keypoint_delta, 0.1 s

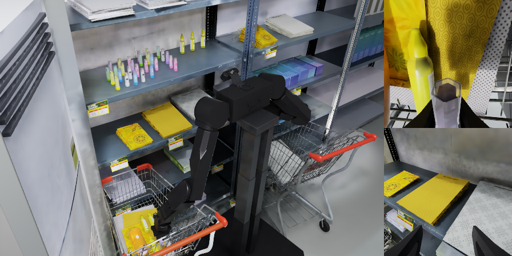R 168 997 1755, -90 19 40, 41 0 91, 55. L -175 1540 1178, -16 99 -3, 89 16 42, 22. Camera 1214, 0 56 83, 100 0 0

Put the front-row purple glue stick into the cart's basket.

R500500500498500496502500504 L506503494481497486521504505
